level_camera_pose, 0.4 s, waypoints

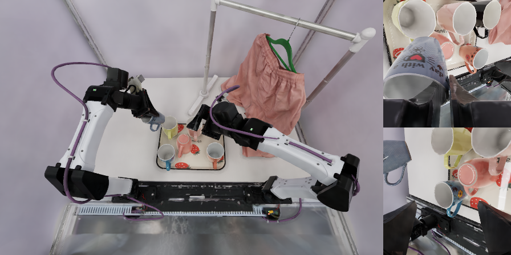R 7 608 340, -56 59 58, 73 69 0, 82. L -168 583 395, 50 77 40, 84 -54 0, 9. Camera 856, -2 87 49, 100 3 0
R502652335444559558573569500082 L458646349550577540584446500009

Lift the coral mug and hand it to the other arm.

R498660336472574561588546486083 L445650354527590533595470505000
